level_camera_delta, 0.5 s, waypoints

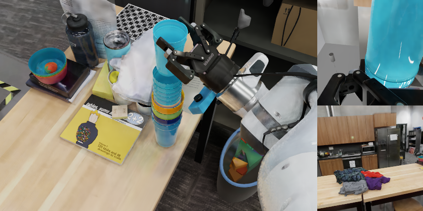R 23 456 516, -76 -41 51, -56 -1 -83, 74. Camera 910, 0 82 58, 100 0 0

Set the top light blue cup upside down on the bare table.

R399519451444501527479
